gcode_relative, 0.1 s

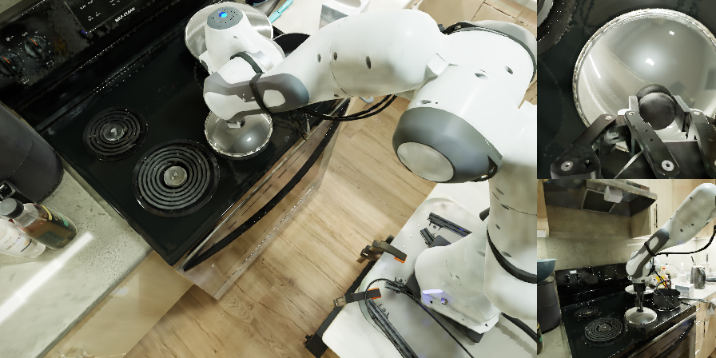R 664 40 49, 1 0 -100, -60 80 -1, 41. Camera 243 397 866, 27 -31 -91, -76 -65 0

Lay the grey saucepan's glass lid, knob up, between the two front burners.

G91 G1 X-0.5 Y0.2 Z2.7 A0.0 B0.0 C0.0 S72.4
